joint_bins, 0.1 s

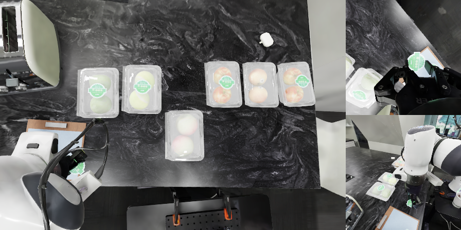R joints 29 12 16 -120 -3 131 6, 396 406 114, -4 -1 -100, -64 77 1, 48. Camera 461 173 700, 12 -11 -99, -6 -99 11

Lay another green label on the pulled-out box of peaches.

126 125 126 123 130 129 138 25
